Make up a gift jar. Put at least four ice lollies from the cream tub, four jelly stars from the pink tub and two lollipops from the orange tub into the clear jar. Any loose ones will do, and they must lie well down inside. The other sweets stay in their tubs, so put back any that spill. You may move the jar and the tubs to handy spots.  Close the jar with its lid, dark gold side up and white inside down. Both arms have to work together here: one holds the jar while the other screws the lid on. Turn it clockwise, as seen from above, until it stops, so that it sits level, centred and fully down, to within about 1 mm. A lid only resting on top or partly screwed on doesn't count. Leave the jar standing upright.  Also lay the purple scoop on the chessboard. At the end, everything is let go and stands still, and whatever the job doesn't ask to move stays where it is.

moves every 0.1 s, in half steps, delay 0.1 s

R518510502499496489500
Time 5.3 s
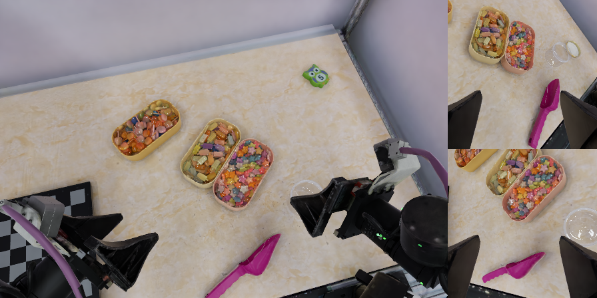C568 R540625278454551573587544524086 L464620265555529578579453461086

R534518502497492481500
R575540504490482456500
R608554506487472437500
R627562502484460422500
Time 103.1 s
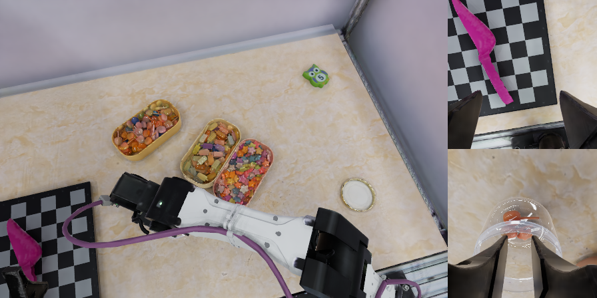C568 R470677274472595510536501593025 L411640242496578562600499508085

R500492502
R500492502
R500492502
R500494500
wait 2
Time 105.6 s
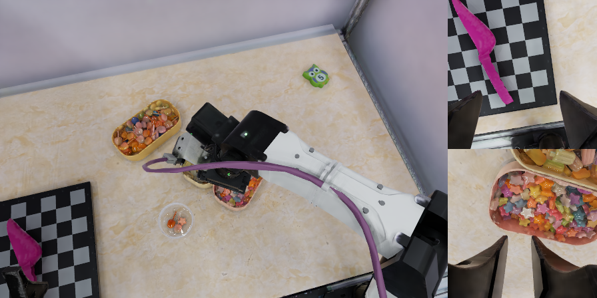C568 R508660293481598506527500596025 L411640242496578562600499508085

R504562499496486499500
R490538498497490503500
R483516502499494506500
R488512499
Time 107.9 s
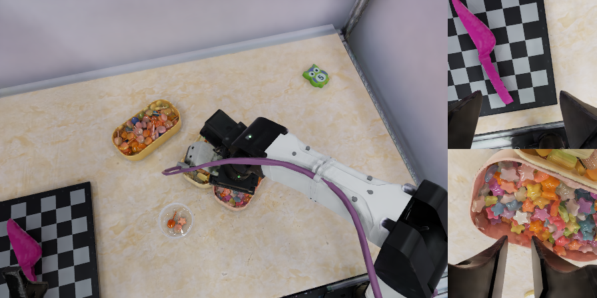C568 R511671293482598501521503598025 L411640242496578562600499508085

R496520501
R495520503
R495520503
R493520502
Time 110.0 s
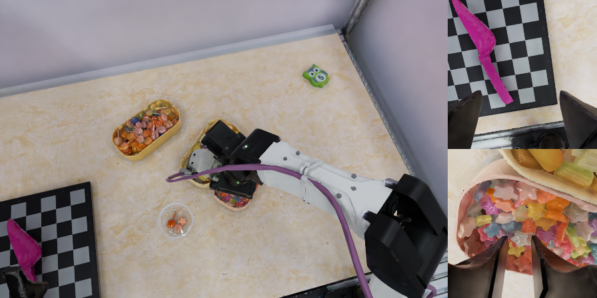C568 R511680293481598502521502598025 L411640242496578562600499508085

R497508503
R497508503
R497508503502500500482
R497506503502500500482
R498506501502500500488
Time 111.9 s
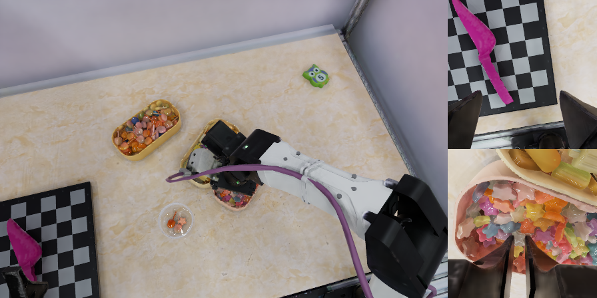C568 R511680294481598503521501598012 L411640242496578562600499508085

R498494500
R498462500
R498430500
R498420500
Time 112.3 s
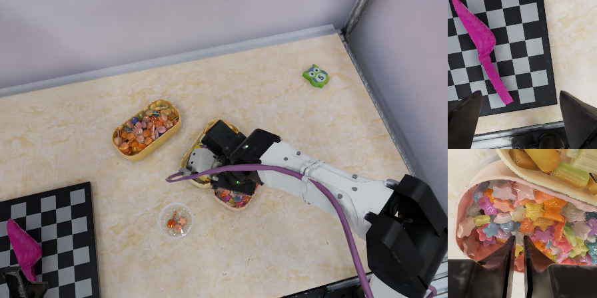C568 R511679294481598503521501598007 L411640242496578562600499508085

R500418500500500500504
R505440497500500500521
R507458496499500498520
R505464497500502500513
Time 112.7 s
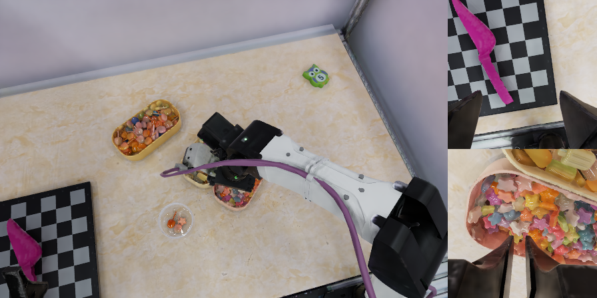C568 R510673294482598502520502598018 L411640242496578562600499508085

R502464500
R500466502
R499466504
R499466504
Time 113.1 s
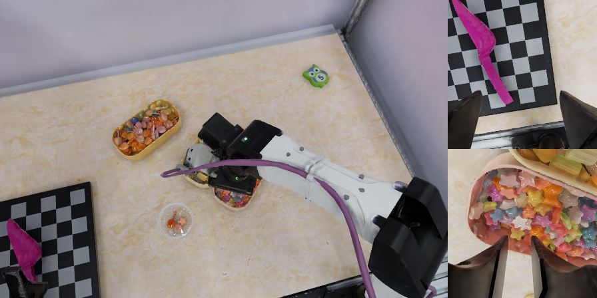C568 R511673293483599501520503598025 L411640242496578562600499508085

R499468504
R500474502
R502480500
R500486500
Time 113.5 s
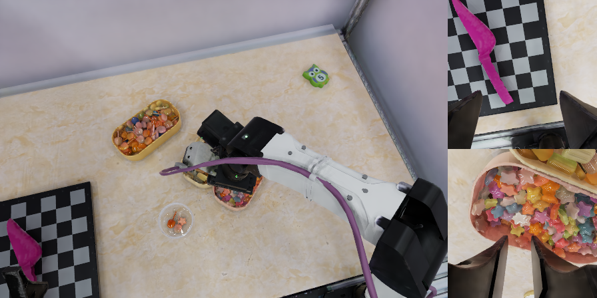C568 R511670294483598501520502598025 L411640242496578562600499508085

R500490502
R497498503
R500502502
hold
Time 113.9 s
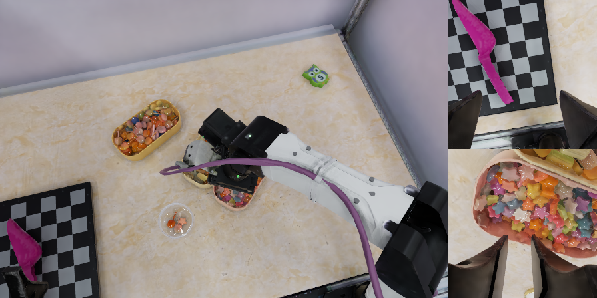C568 R511669293482598502521502598025 L411640242496578562600499508085

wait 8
R498502501500510500500
R498500500500522500500
R495498495500548500500
R494496492502570499500
R492494490502588499500
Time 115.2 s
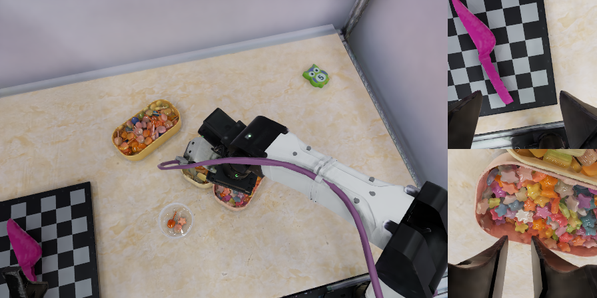C568 R510669293481598503532503595025 L411640242496578562600499508085

R493492488502598499500
R494490490502602499500
R496488491504606499500
R496486491504606499500
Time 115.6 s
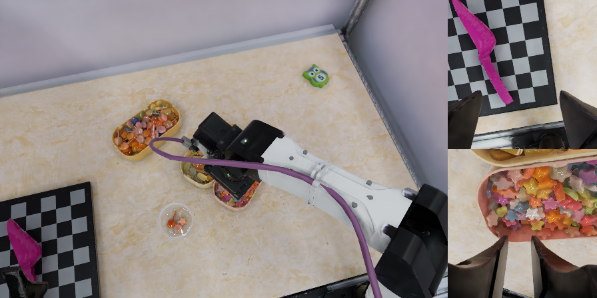C568 R509668291486598510569502572025 L411640242496578562600499508085

R496484491504606499500
R500494492503594497500
R501504494503582497500
R507508496503556497500
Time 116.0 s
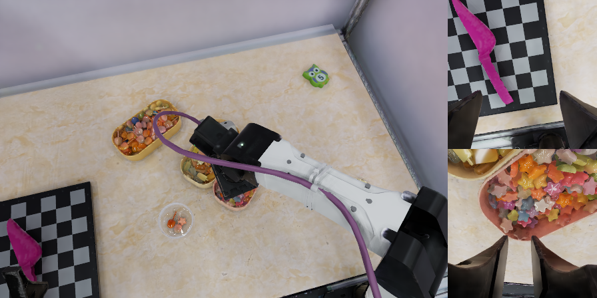C568 R507668290492598516594502533025 L411640242496578562600499508085

R509508498503534495500
R513508497502518492500
R513508497502510492500
R514508495502506492500
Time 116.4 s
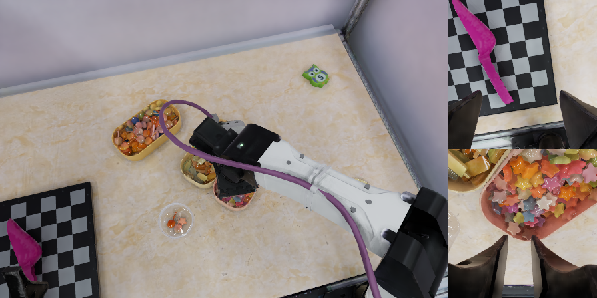C568 R506668290494598518599503516025 L411640242496578562600499508085

R514508495500502492500
R514508495500500492500
R514508493500500492500
R512508495499500494500
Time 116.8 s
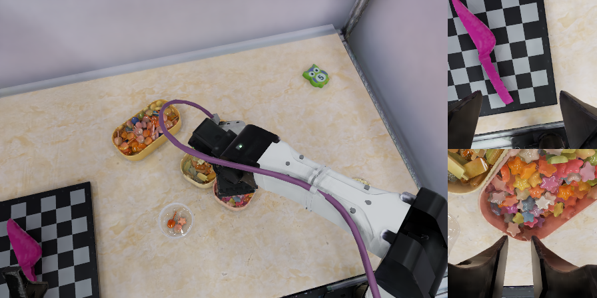C568 R506668290496598519599501514025 L411640242496578562600499508085

R510506494
R505504497
hold
hold
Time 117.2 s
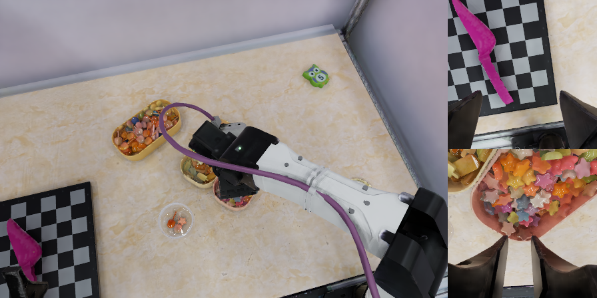C568 R508669289498598519599499514025 L411640242496578562600499508085

hold
R503502505
R508506508
R508506508
R506510508
R498510508
R498514510
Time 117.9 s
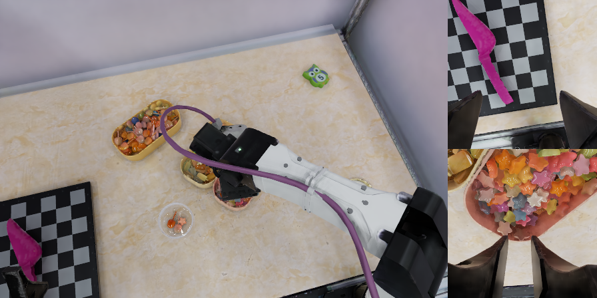C568 R509670288500598518599497514025 L411640242496578562600499508085

R495514511
R493516513
R493516513
R493518513
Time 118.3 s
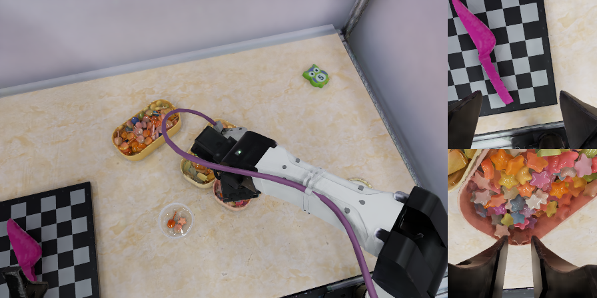C568 R509672288500598518599497514025 L411640242496578562600499508085

R493520513
R493520513
R493522513
R495524513
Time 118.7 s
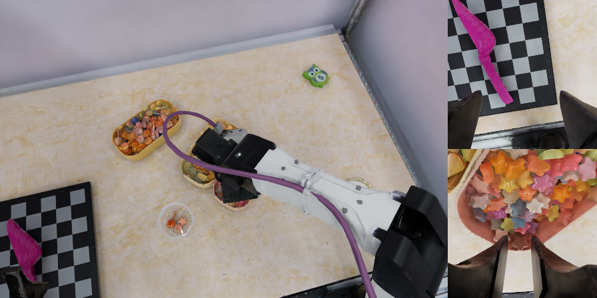C568 R509674288500598518599498514025 L411640242496578562600499508085

R495526513
R495520513
R493516513
R495514513
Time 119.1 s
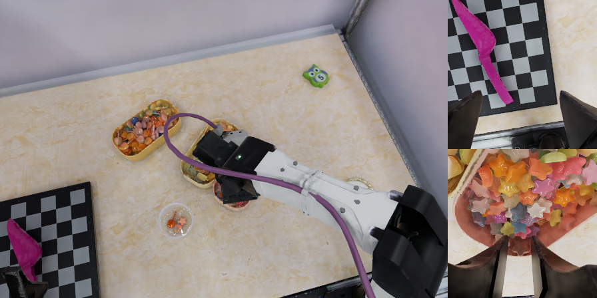C568 R509676288499598519599498514025 L411640242496578562600499508085

R497514512
R497514512
R498514510
R498514508
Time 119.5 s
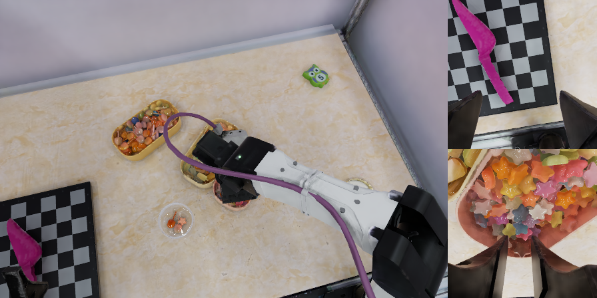C568 R508676288498598519599499514025 L411640242496578562600499508085

R501512506
R501510504
R501504502
hold
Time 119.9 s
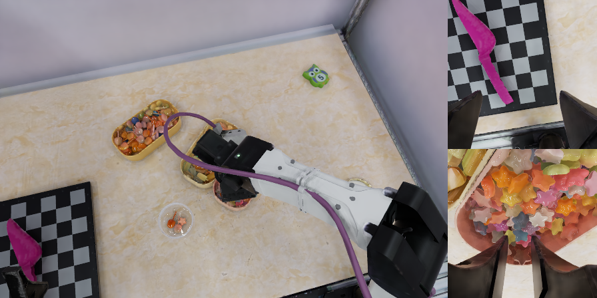C568 R509678289498598519599499514025 L411640242496578562600499508085

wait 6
R499504498
R499510498
R499514498
R499520498
R499516498
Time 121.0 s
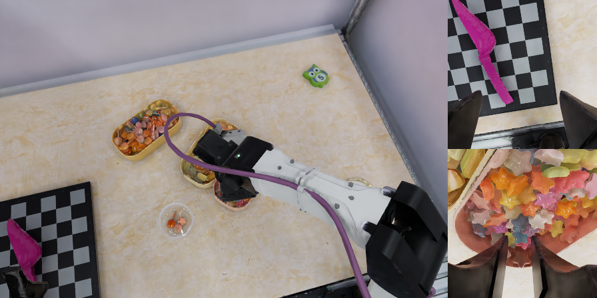C568 R509679290498598519599499515025 L411640242496578562600499508085

R499512498
R499508498
R499506498
R499506498498502500482
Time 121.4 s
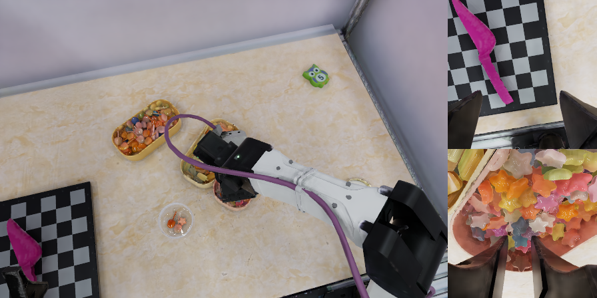C568 R509680290498598519599499515025 L411640242496578562600499508085

R499506498498502500482
R500506498498500500488
R500504498
R500504498
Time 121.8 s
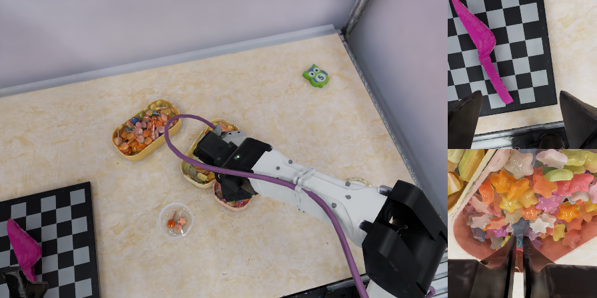C568 R508680290498598519599499515007 L411640242496578562600499508085

R500504498
R500504498
R500504498
R500504498
R500504498
R500504498
R500504498
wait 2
R500502498
R500500498
R500496498
R500490498
R500456498
R500424498
R500414500
R498414501
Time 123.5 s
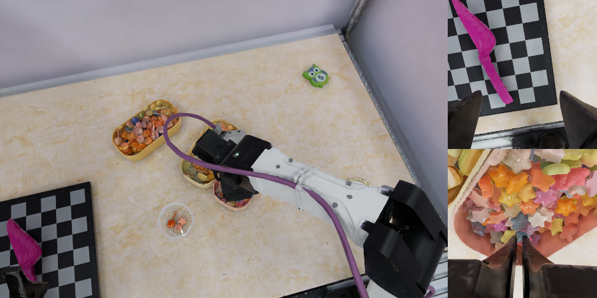C568 R508677289499598518599498515006 L411640242496578562600499508085

R502440500501500502520
R506456499503500503520
R501464502505500503515
R499464506507502506500
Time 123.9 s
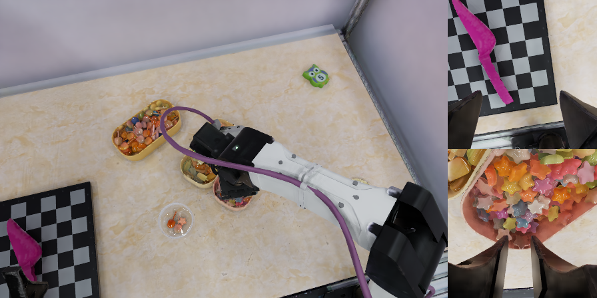C568 R509673289500599516599497515024 L411640242496578562600499508085

R499464506507502506500
R499464506507500506500
R499464506507500506500
R498464508507500506500
R496466507507500506500
R496472509505500505500
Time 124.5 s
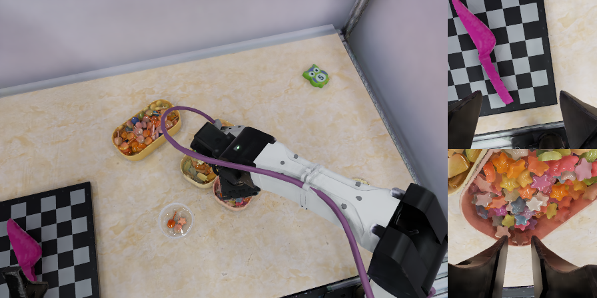C568 R509671289500599516599498515025 L411640242496578562600499508085

R496484507
R499498504
R502506500
R502506500
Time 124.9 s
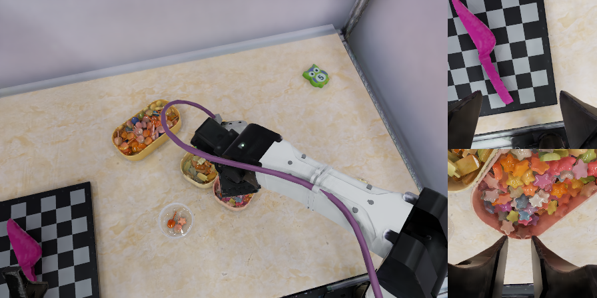C568 R508668290497598518599500515025 L411640242496578562600499508085

R501506502
R502506500
R502506500
R500506500
R500506500
R500506500
R500506500
R500506500
R500506500
R500504500
R500504500
R500504500
R500504500
R505506497500508498500
R510508494500516498500
R512508495500516498500
R512514495500514498500
R512520495500510498500
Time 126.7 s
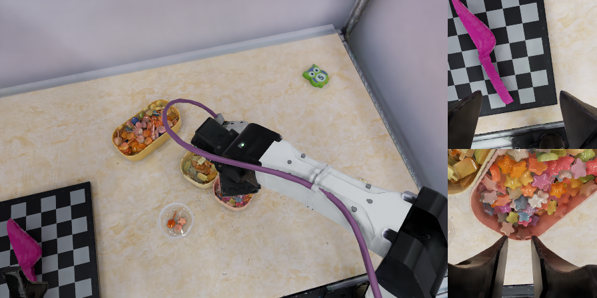C568 R508668290498598518599500511025 L411640242496578562600499508085

R511522497500508498500
R507518498502506500500
R506518499502506500500
R506522499502506500500
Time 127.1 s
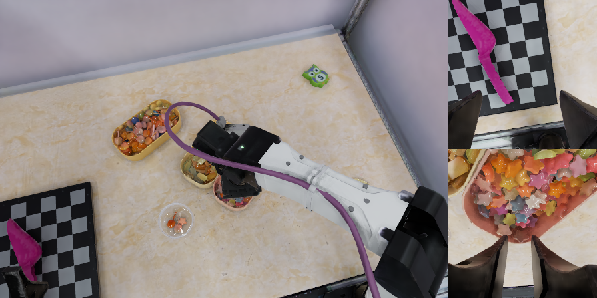C568 R509670289499598518599499510025 L411640242496578562600499508085

R506522501502506500500
R504520501502506500500
R504520501502506500500
R504524499502506500500
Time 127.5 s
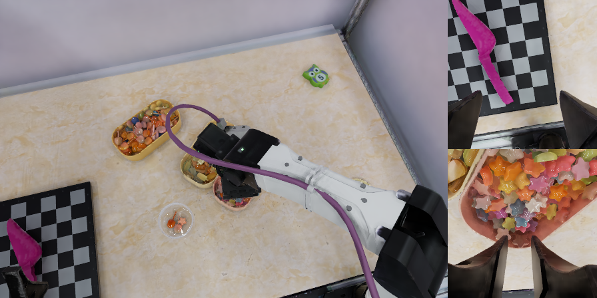C568 R509672289499598518600499510025 L411640242496578562600499508085

R506528499502506499500
R506526499
R506526501
R506528499
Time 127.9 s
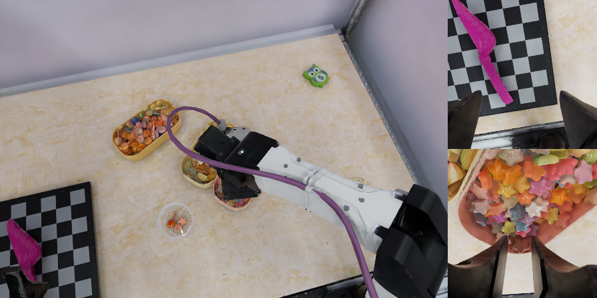C568 R509674289499598519600500509025 L411640242496578562600499508085

R507532498
R507528498
R506522499
R506516499
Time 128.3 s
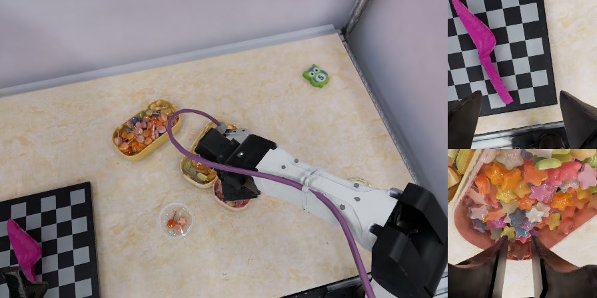C568 R509677289499598519600500509025 L411640242496578562600499508085

R507514498
R507514498
R509514496
R507510498
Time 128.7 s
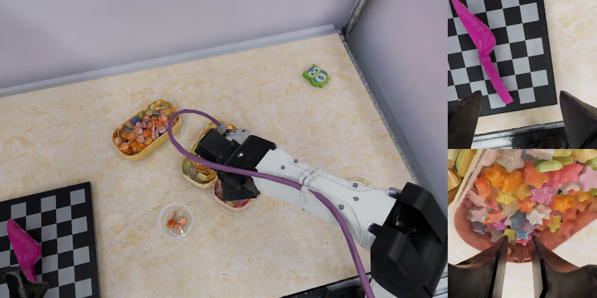C568 R509677289499598519600500509025 L411640242496578562600499508085

R504506499
hold
hold
R500506500
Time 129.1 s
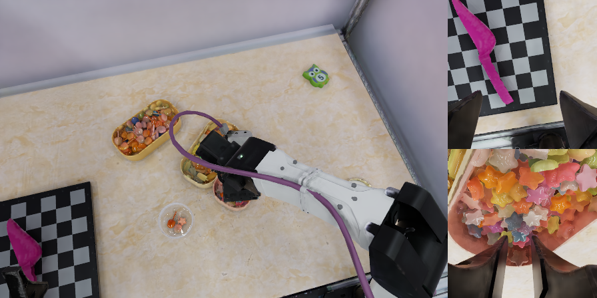C568 R510678289500598519600499507025 L411640242496578562600499508085

R500512498
R500512498
R500514498
R498512500
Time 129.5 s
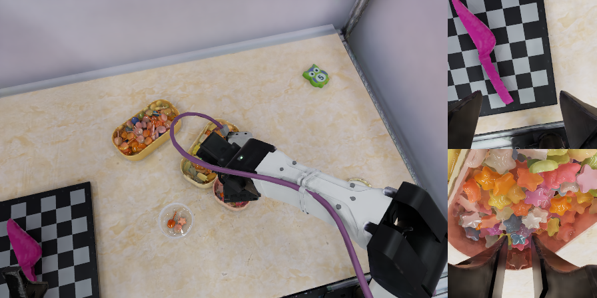C568 R510680289500598519600499507025 L411640242496578562600499508085

R498510501
R498506501
R498506501
R498506500
R498506500500498502482
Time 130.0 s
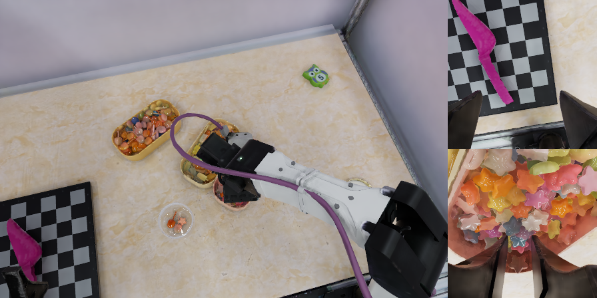C568 R510681289500598519600499507025 L411640242496578562600499508085

R498506501500498502482
R500506500498498500487
R505506497497498497495
R505506497
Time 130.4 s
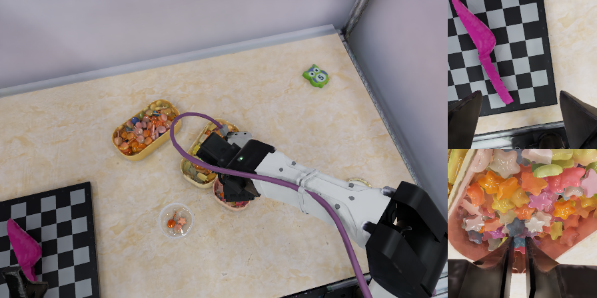C568 R509680289499598520600500507012 L411640242496578562600499508085

R505506497
R505506497497498497504
R505506497
R505506497
R505506497
R505506497
R505506497
R505506497
R505506497
R505506497
R505506497
R505504497
R505496497
R505488497
R505456497
R505422497
R505416497
R502416499
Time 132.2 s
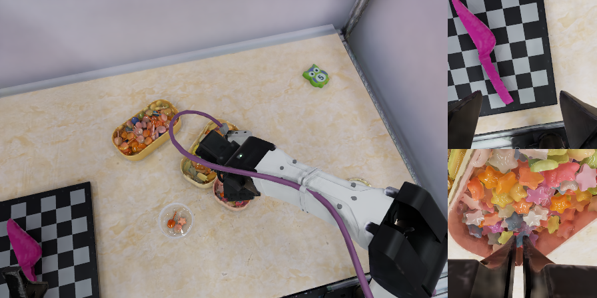C568 R510677289500598519600499507007 L411640242496578562600499508085

R503444497500490500519
R501462496500482502519
R496468499501484502514
R494468501501486504500
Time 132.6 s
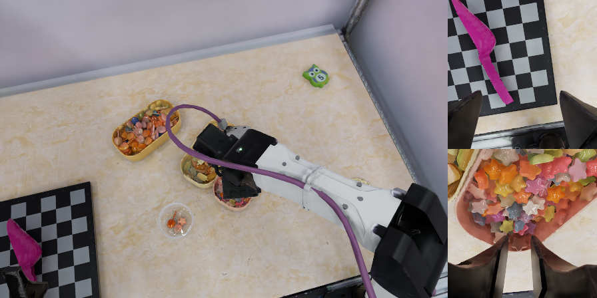C568 R510673289501598518600497509024 L411640242496578562600499508085

R494466501501490504500
R494468501501492504500
R492466500501492504500
R491468502502492507500
